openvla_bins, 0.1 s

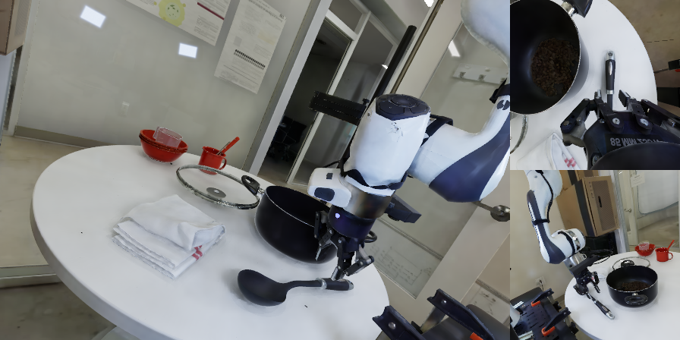R 149 193 556, -15 83 54, 44 54 -72, 46. Camera 315, 38 -89 -24

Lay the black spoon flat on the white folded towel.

127 132 130 127 128 128 134
